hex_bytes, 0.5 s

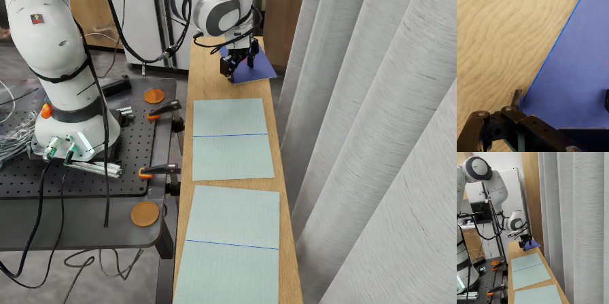R 41 720 887, 7 100 7, 71 -10 69, 87. Camera 748, 0 79 62, 100 0 0

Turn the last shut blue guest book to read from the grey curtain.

77F84E80580682574A024
